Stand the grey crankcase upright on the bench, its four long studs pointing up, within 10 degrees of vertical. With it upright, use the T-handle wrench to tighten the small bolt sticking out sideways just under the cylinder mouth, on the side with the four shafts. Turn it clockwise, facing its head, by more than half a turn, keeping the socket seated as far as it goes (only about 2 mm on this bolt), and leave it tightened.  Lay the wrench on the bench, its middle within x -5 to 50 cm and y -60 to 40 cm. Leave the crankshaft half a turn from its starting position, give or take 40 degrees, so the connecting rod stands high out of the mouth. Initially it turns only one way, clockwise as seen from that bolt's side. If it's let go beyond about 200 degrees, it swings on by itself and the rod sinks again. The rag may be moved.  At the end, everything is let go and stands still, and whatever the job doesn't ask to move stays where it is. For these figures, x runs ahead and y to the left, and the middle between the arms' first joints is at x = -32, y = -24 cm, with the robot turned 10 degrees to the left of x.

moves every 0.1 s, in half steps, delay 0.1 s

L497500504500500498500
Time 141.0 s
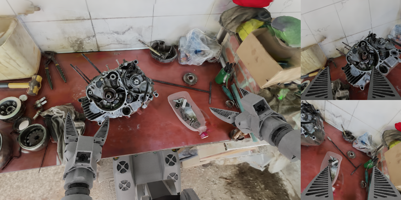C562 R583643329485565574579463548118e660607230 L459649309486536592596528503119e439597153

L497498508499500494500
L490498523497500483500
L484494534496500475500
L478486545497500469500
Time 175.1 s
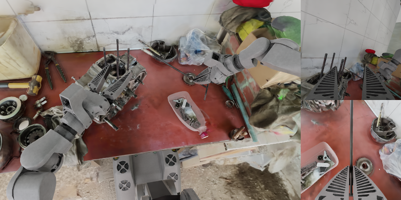C562 R571680376459587527532485594007e649592284 L488625342547503588586474456071e448640185

R491446492523514520493 L555500501491488480493
R495460495518510515493 L556498517491488482494
R499474496511508510493 L553500533492488485500
R498480498507506505493 L554496543494488487500
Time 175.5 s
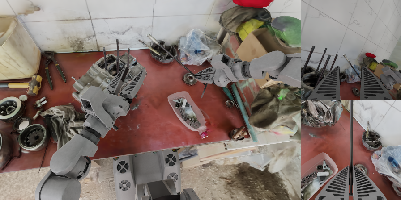C562 R569672375453578541541478589007e655591273 L501624345541502591584459464062e458645186

R494482501504504503493 L553496549494488487500
R498488502506502503493 L527498531495492493500e521518534
R500486502507504505493e505548470 L527498533495492493500e522516538
R500484500511504506493e506554463 L550498543494492489500
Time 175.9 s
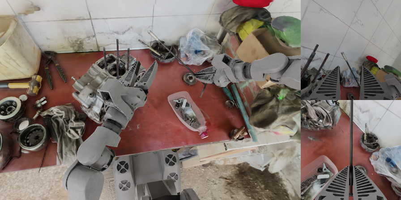C562 R568666378452575545543475587007e656591271 L511624352536503593582451470062e467650195

R503518470503506505493e508556453 L554496554494490487495
R507536455499506504493e508548449 L552494555494488487495
R505528456501508506493e509540445 L550492555496488487500
R503524458503510507493e509534445 L546490552496488487500
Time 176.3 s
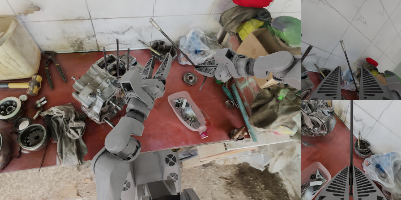C562 R567662379451570551546471584007e657596267 L524623362531504595578442477057e476654205

R503530460499508506493e507524457 L521496534497492491500e523504534
R500526462501510506493e507520455 L517494529497492493500
R498534465497506504493e505512470 L513500518498496498500e498502524
R497540469492500501493e502508488 L501498508e481502515
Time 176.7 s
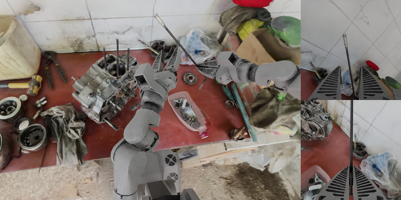C562 R567662375451567556552470580007e658599261 L530622368527504596576438481057e481655212

R495498491504504503493 L512500516499496496500
R496484501508506503493e502502486 L514500514499496496500e498502522
R491496482507510505493e499534469 L513498518499494496500
R496494489506508503493e498532475 L506500513e492500521
